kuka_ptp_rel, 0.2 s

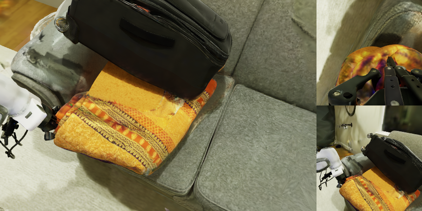R joints 59 71 -24 -115 57 176 53, 484 116 80, 19 -29 -94, 88 48 3, 0. Camera 319 -344 840, 46 25 -85, 47 -88 0

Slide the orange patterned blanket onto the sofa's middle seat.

PTP_REL {A1 0.00, A2 0.25, A3 0.08, A4 -1.31, A5 0.41, A6 0.80, A7 0.34}
